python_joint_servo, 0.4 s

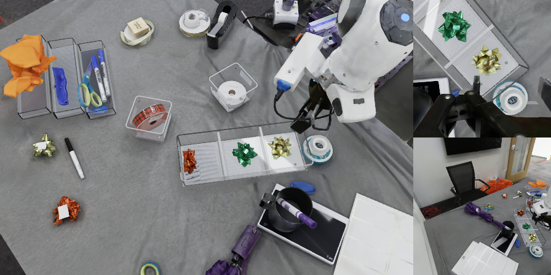R joints 23 0 -6 -147 -20 145 -71, 429 98 166, 5 -20 -98, -97 -24 0, 71. Camera 863 257 863, -30 -34 -89, -75 66 0
arm.servo_j([0.399, -0.003, -0.108, -2.572, -0.354, 2.533, -1.247])
arm.gripper.move(0.071)

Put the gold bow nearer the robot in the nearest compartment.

finish()
